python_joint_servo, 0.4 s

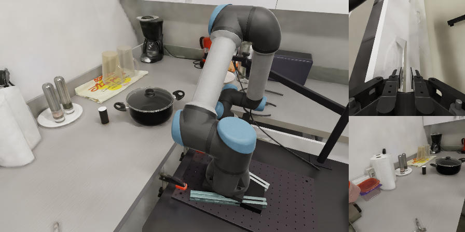R joints -272 -42 114 -14 -230 -93, 452 -43 -79, 38 -66 -65, -86 0 -50, 16. Camera -521 -38 675, 74 35 -58, 43 -91 0
arm.servo_j([-4.752, -0.734, 1.985, -0.236, -4.011, -1.619])
arm.gripper.move(0.016)

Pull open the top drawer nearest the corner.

arm.servo_j([-4.797, -0.818, 2.045, -0.184, -4.102, -1.639])
